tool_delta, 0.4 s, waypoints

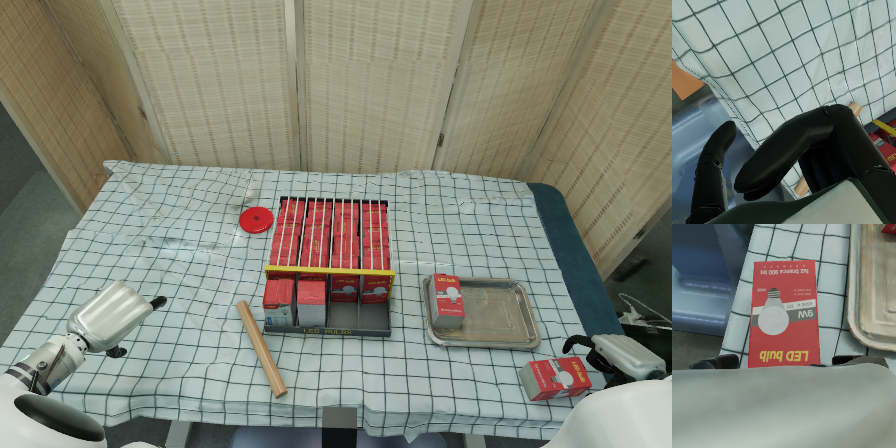R 504 778 296, -57 82 -7, -11 1 99, 83, tips -15 77 134, -25 150 140, -30 84 91, -39 83 66, -55 82 58. L -341 659 329, 7 98 21, 50 -22 84, 87, tips 2 72 139, 14 150 148, 20 81 84, 34 84 73, 49 86 63. Camera 827, 1 75 66, 100 -2 0

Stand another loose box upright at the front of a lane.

R498502504499500500488t500502499i500497500r500500500 L500500500500500500502t500500500i500500500
